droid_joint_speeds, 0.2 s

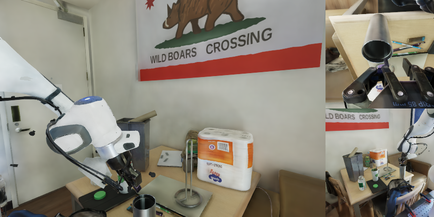R joints -24 3 5 -139 21 165 -38, 550 -190 236, 41 -1 -91, 5 100 1, 35. Camera 218 -619 569, 75 65 -11, 66 -75 -2

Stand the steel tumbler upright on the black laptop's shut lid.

[0.00, -0.03, 0.00, -0.08, 0.09, 0.04, -0.09, 0.60]
